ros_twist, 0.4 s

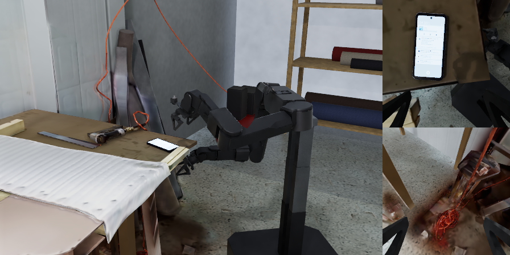R 610 -265 -240, 84 -8 -54, -1 -99 13, 99. L 616 -6 120, 27 -29 -92, -73 -68 0, 100. Base. Camera 869 1844 790, -15 -93 -34, -99 16 0

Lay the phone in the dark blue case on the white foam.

right_twist: {linear: {x: 0.000, y: 0.000, z: 0.000}, angular: {x: 0.00, y: 0.00, z: 0.00}}
right_gripper: {position: 0.099}
left_twist: {linear: {x: 0.000, y: 0.000, z: 0.000}, angular: {x: 0.00, y: 0.00, z: 0.00}}
left_gripper: {position: 0.099}
cmd_vel: {linear: {x: 0.051, y: 0.008}, angular: {z: -0.030}}
